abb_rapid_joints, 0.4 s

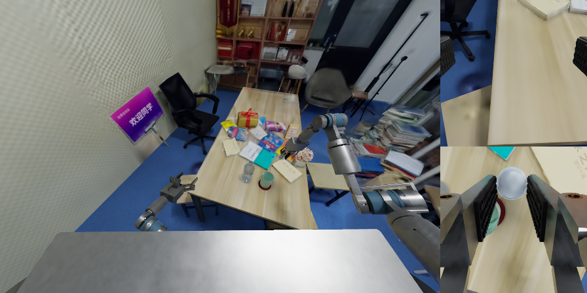R joints 149 -66 -111 -62 32 99 6, 601 -401 266, 27 0 -96, -1 -100 0, 25. L joints -65 -93 122 -108 31 26 -18, 509 176 210, 83 -32 -46, -36 -93 0, 92. Torso joints 186. Base. Camera 51 0 947, 69 -1 -72, -1 -100 0
T_ROB_R: MoveAbsJ [148.5,-65.5,-111.0,-62.0,32.2,98.5,5.8], vmax, fine, tool0;
T_ROB_R: g_MoveTo 25.2;
T_ROB_L: MoveAbsJ [-65.2,-92.6,121.5,-107.5,31.1,25.6,-18.3], vmax, fine, tool0;
T_ROB_L: g_MoveTo 92.0;
Set_torso [185.6];
Set_base [0.0,0.0,0.0];

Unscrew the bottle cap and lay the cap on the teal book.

T_ROB_R: g_MoveTo 0.0;
T_ROB_L: g_MoveTo 93.4;
Set_base [16.7,1.1,0.3];
